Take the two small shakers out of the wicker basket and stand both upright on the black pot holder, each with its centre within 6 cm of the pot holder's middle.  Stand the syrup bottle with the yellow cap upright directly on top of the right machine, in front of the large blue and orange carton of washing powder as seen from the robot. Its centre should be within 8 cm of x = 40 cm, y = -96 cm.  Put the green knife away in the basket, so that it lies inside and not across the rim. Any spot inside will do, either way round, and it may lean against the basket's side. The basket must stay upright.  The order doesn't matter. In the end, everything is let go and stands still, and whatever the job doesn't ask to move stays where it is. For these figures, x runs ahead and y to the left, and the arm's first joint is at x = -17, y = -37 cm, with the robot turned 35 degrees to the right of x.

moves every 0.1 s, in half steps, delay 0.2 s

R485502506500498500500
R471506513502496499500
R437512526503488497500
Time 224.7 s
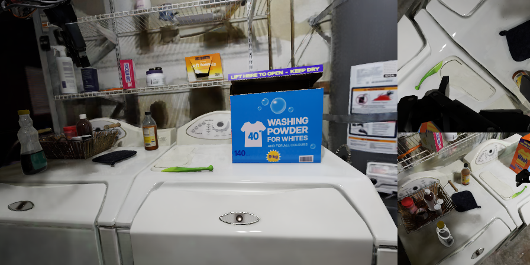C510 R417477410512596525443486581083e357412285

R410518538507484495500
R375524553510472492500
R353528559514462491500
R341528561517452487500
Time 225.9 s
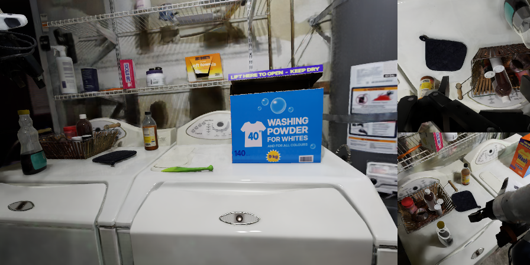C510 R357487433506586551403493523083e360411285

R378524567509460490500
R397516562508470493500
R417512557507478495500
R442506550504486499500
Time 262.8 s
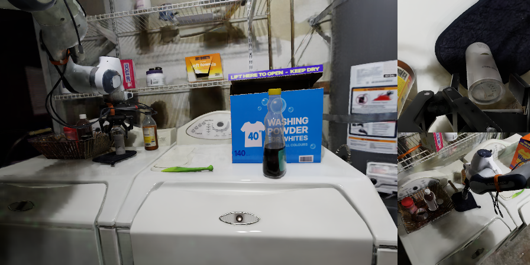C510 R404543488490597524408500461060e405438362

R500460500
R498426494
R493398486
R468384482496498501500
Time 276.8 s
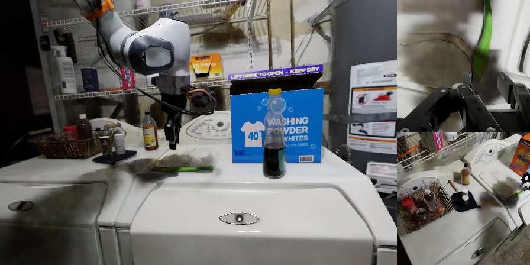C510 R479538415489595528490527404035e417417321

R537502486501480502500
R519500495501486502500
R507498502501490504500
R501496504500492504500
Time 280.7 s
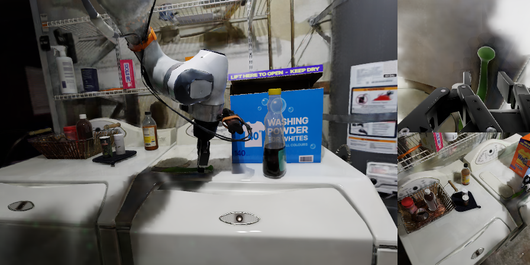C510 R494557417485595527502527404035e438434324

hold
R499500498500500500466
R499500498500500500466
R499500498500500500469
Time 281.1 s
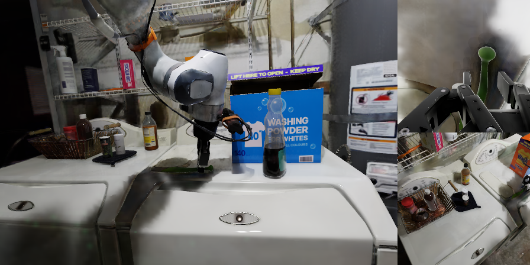C510 R494557417485595527502527404032e438434324

R499500498500500500478
R499500498500500500487
R499500498500500500492
R499500498500500500492
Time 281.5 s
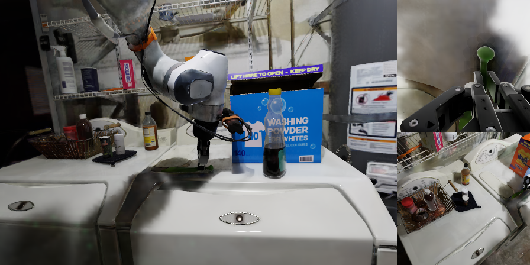C510 R494557417485595527502527404009e438434324

R499500498500500500492
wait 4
R499484498
R499468498
R493428503500504500492
R483392506499508503492
R450364521498518505492
R419350530495526510492
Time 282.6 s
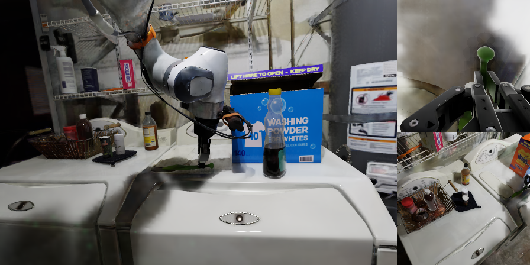C510 R495552418487595528501529404009e435431323

R380364545493534511492
R354384554494538513492
R337412561492546514492
R329432564492552514492
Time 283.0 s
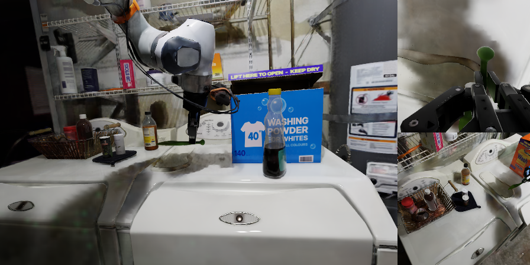C510 R484533427487594531485529405009e425423323

R331450567492558514492
R335460572496562512492
R338468575497568514492
R341472576497570514492
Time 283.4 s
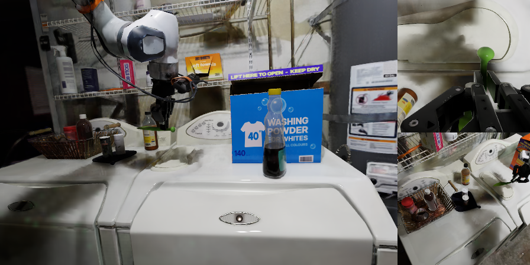C510 R459525439489595531459524412009e412416326

R343474578497572516492
R346474579497572514492
R350474579496572512492
R355476580496574512492
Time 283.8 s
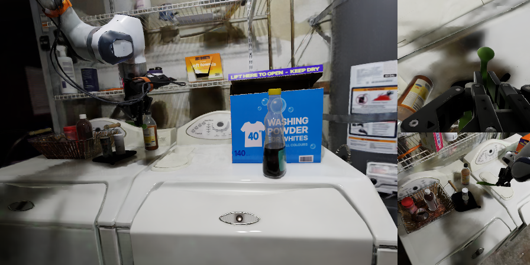C510 R433521453491594533429517431009e403414330

R356476584496574512492
R359474591498574511492
R357478598499570513492
R357486604497568514492
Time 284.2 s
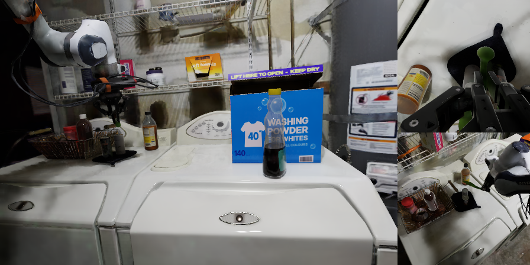C510 R409519464497594533409511461009e397415335

R360500606497564514492
R364512604494562513492
R367530607492558514492
R368544609492556512492
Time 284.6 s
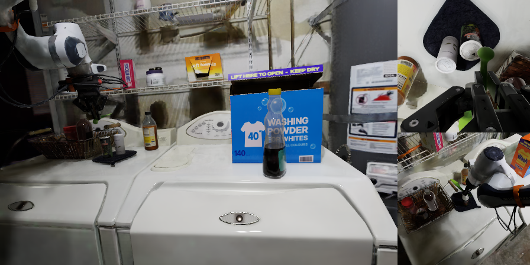C510 R384516477501594534400504493009e392419344

R382568606493550509492
R395588603492544507492
R426604587493536505492
R453610573494530502492
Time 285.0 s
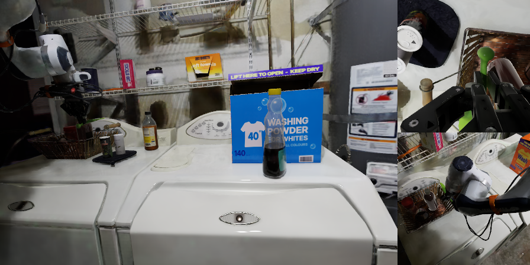C510 R363524489502595532402496518009e388428357

R480608556495522498492
R497602544497516497492
R503590537499510496492
R506580534500506496492
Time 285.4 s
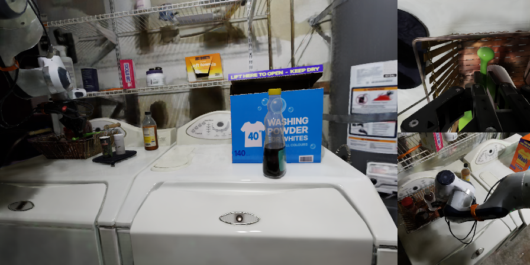C510 R357541496503596528405495529009e384440368

R505560530
R502546527
R499526520
R499514515
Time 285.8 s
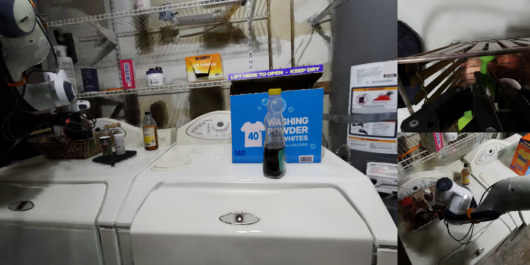C510 R357551498504596528405495531009e383446373

R502508512
R502506512
R504504511
R503504509
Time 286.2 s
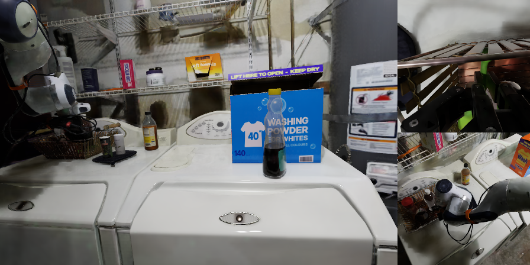C510 R357553499504596528405495531008e383448374

R503502507
R503500503
hold
R503498497
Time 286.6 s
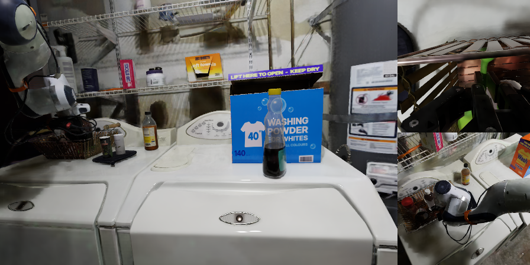C510 R357554500506595529405496532008e382449375

R502498495
R502498495
R500500496
R500500496
